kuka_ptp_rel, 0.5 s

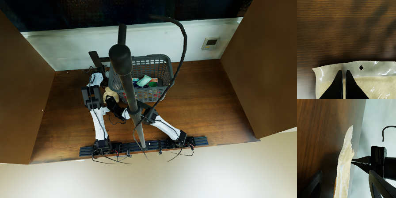R joints 60 146 89 35 29 -79, 385 260 43, 82 47 -31, 27 16 95, 65. L joints 3 140 115 -47 6 5, 543 272 26, 31 -9 -95, -5 -100 8, 5. Camera -164 -29 1014, 47 -3 -88, -8 -100 -1

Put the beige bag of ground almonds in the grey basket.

R: PTP_REL {A1 -0.10, A2 -0.21, A3 -0.02, A4 -0.50, A5 -0.16, A6 -0.17}
R: GRIP(0.0)
L: PTP_REL {A1 0.13, A2 -0.10, A3 0.20, A4 -0.06, A5 0.13, A6 -0.07}
L: GRIP(3.7)
